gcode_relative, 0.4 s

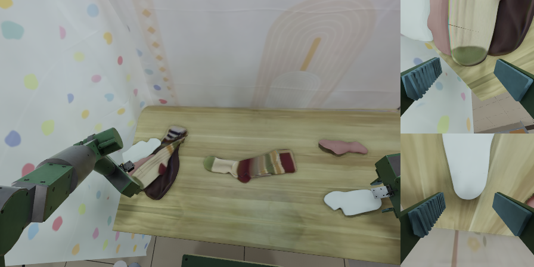R 407 -403 68, 2 -12 -99, 98 21 0, 71. L 387 365 59, 1 1 -100, -57 -82 -1, 81. Camera 221 16 817, 42 15 -89, 11 -99 -12

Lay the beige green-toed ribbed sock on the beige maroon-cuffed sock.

T1 G91 G1 X0.0 Y0.0 Z0.0 A0.0 B0.0 C0.0 S70.2
T2 G91 G1 X-1.0 Y0.7 Z-22.3 A0.0 B0.0 C0.0 S80.3
